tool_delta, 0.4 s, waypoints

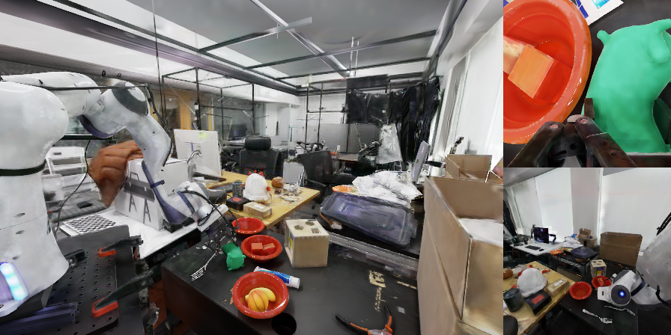R -86 515 757, 63 75 -21, -71 45 -55, 53. Camera 558, 0 20 98, 100 0 0

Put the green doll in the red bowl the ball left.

R522473436497495497460
